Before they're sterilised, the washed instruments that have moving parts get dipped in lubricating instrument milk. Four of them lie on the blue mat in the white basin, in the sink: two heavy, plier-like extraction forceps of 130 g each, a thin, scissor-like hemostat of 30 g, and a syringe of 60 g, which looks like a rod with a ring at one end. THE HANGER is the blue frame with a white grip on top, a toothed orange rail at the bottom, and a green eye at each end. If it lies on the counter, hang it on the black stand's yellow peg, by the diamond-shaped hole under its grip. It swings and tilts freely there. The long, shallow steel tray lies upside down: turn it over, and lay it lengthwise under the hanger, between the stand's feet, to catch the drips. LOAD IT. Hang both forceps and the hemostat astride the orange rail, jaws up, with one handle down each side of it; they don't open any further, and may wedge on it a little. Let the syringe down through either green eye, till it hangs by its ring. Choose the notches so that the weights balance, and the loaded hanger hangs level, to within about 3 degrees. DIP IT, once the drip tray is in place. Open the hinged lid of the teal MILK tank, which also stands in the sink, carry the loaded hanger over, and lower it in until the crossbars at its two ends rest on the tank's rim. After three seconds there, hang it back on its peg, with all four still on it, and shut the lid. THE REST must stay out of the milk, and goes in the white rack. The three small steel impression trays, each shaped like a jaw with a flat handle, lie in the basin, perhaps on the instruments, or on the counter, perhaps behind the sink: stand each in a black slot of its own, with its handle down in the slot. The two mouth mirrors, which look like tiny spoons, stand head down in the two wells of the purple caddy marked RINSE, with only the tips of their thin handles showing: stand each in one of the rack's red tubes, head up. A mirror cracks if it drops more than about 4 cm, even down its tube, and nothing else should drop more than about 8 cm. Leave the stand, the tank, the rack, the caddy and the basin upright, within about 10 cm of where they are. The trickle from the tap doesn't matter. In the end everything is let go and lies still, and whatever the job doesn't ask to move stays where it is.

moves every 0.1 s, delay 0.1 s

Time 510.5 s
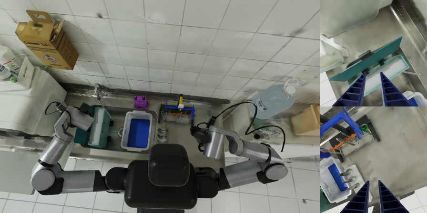C569 R551729297500593536582521447018e613675256 L376733325454583532558500582029e382681246

L522503518496514498500e501503515
L529503521496517497500e502503519
L534504524496519497500e503504521
L538504525496522497500e504506524
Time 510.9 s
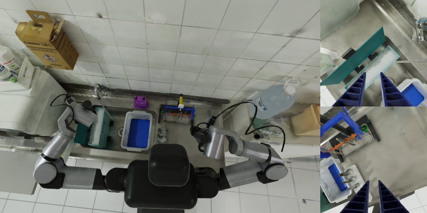C569 R551729297500593536582521447018e613675256 L387735333465586536576503565029e382683253

L545504526496525496500e505507526
L549505526496526496500e507508528
L555504526496529495500e509508530
L559502524497531495500e511509530
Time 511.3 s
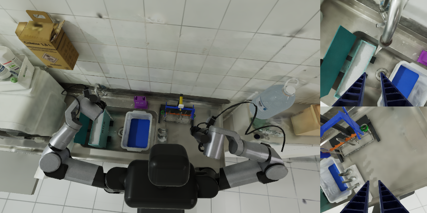C569 R551729297500593536582521447018e613675256 L408737343486590540596502529029e385686264

L562501522499531495500e512510530
L566501519499532494500e515511531
L569500516500533494500e517512531
L570497513501533493500e519512530
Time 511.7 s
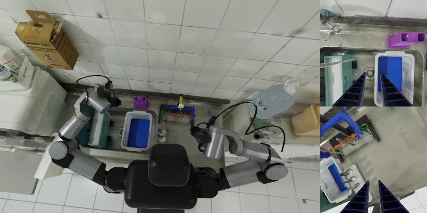C569 R551729297500593536582521447018e613675256 L435738352512591539598495481029e391691277

L571496508502533492500e520513529
L571494505503533491500e522514527
L571493501504532491500e523514526
L569491498505531490500e524513524
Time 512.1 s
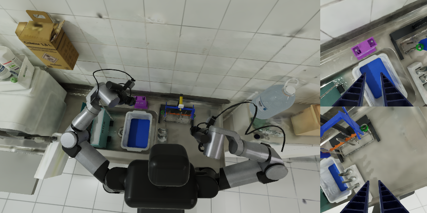C569 R551729297500593536582521447018e613675256 L465736354540587530576487436029e400696288

L567489495506530489500e525513522
L563488493507528489500e525513520
L560487490507526489500e526513518
L556487488506524489500e525513516
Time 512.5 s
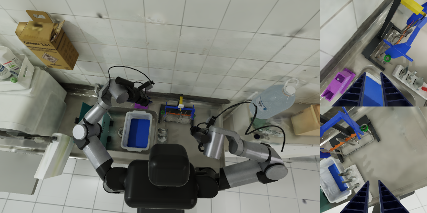C569 R551729297500593536582521447018e613675256 L492731350563576516539486409029e410701297

L551486487506523488500e524512513
L546486487507520488500e523511511
L541486488506517489500e521510509
L537487487505516490500e520509508
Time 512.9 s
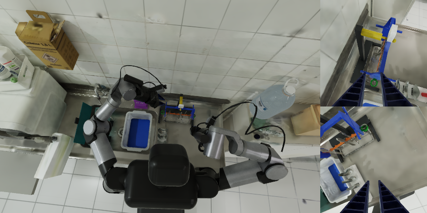C569 R551729297500593536582521447018e613675256 L510727345575566503511491401029e419706301

L531488489505513491500e517507506
L525489490504510492500e514507504
L520491492503508493500e511506503
L514494495502506494500e508504502
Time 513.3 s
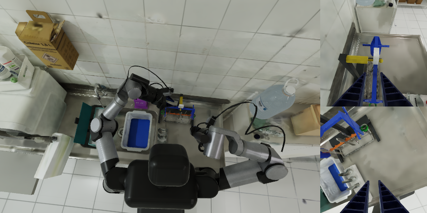C569 R551729297500593536582521447018e613675256 L524722340583556491491499400029e426709304

L508497498501503497500e504502501
L503498500e502501501
hold
hold
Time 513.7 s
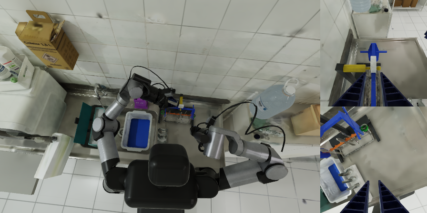C569 R551729297500593536582521447018e613675256 L526721340584553490488500401029e428709304

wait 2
L503502499
L506504499
L508506498
L507506498
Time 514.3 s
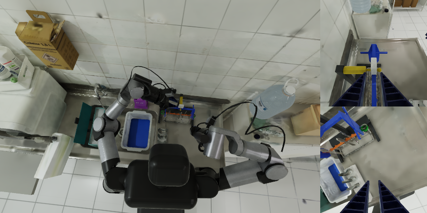C569 R551729297500593536582521447018e613675256 L527722340584553490488500401029e428710305

L506505498
L506505499
L506505499
L505504499
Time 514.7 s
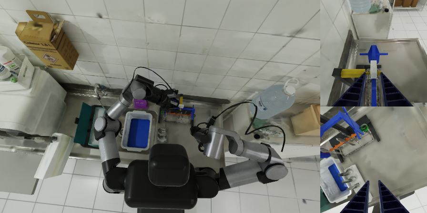C569 R551729297500593536582521447018e613675256 L530724339584553490488500401029e430711305

L504504499
L504503499
L503503499
L503503499
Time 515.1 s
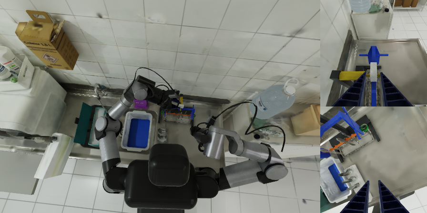C569 R551729297500593536582521447018e613675256 L531725339584553490488500401029e431711305

L503503499
L503503499
L503503499
L503503499
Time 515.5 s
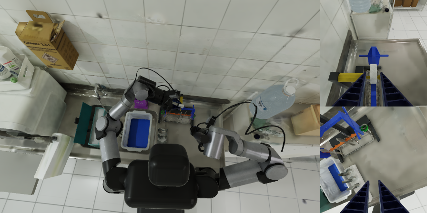C569 R551729297500593536582521447018e613675256 L532725339584553490488500401029e431711305

L503503499
L503503499
L503503499
L503503499
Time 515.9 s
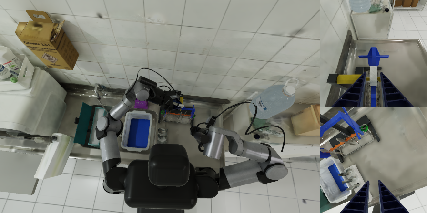C569 R551729297500593536582521447018e613675256 L534726339584553490488500401029e432712305

L503503499
L502502499
L501502500500500500471
L500501500500500500471
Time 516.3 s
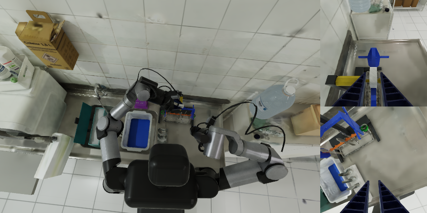C569 R551729297500593536582521447018e613675256 L534726339584553490488500401016e432712305

L500501499500500500484
L500501499500500500489
L500501499500500500489
L500501500500500500489
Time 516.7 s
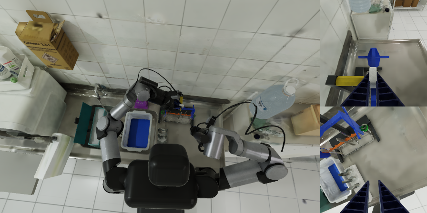C569 R551729297500593536582521447018e613675256 L534726339584553490488500401012e432712305

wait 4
L500499500
L500496500
L500495498
L499493496
L499494493
L499495491
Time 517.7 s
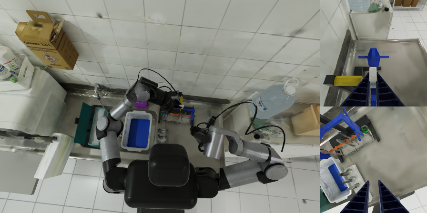C569 R551729297500593536582521447018e613675256 L534726337584554490488500401012e431712305

L499496490
L499497493
L499497495
L499497494
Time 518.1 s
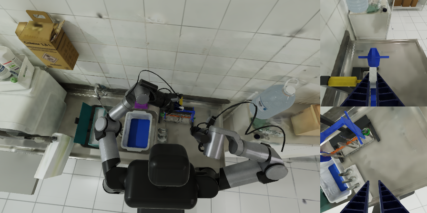C569 R551729297500593536582521447018e613675256 L534725334584554490488500401012e429712305

L499497494
L499496495
L500495496
L501495497
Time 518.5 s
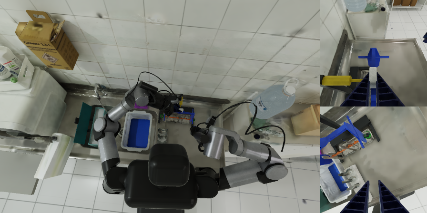C569 R551729297500593536582521447018e613675256 L533726331583554489488500401012e428713304

L501495499
L500495498
L500494498
L501494498
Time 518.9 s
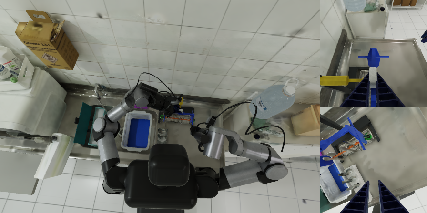C569 R551729297500593536582521447018e613675256 L533726330583554489488500401012e427713304

L501494498
L500495498
L500494498
L500494498
